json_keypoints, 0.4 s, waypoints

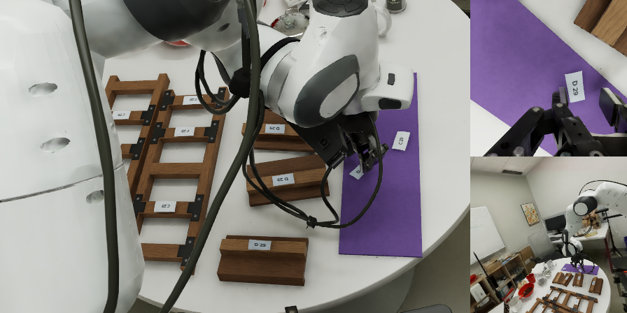R 475 -282 37, -1 0 -100, 92 38 -1, 40. Camera -84 -175 853, 61 10 -79, -15 -96 -23
{"arm": {"points": [476.5, -282.7, 156.8, 447.6, -293.8, 37.0, 503.1, -270.9, 36.5]}}

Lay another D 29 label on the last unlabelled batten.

{"arm": {"points": [469.9, -281.1, 139.6, 444.8, -297.8, 19.6, 494.7, -263.9, 19.6]}}
